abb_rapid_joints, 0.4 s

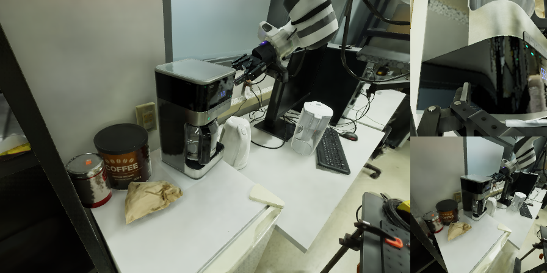R joints 2 24 -25 -97 73 115 -107, 733 -67 460, 50 65 -57, -79 61 0, 88. Camera 419 514 658, 46 -69 -55, -80 -59 7
MoveAbsJ [2.4,24.1,-24.9,-96.8,73.2,115.3,-106.6], vmax, fine, tool0;
g_MoveTo 87.6;

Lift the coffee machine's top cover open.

MoveAbsJ [4.1,20.3,-25.2,-95.1,70.4,115.2,-100.4], vmax, fine, tool0;
